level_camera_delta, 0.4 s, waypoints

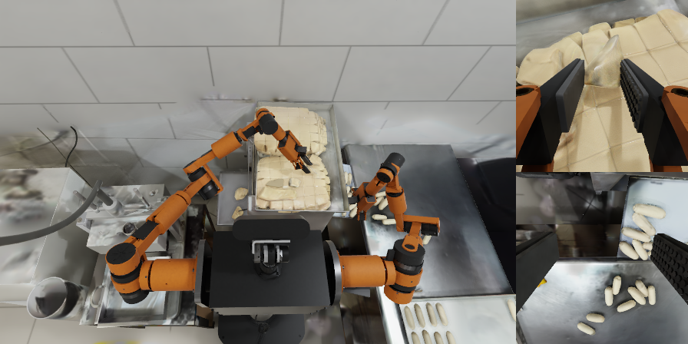R 416 1139 467, -2 100 4, -3 -4 100, 72. L 216 1019 608, 59 79 -16, -27 1 -96, 30. Camera 1492, 1 87 50, 100 -1 0

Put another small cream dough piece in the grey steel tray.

R502500499500500500500 L500483500500500499498
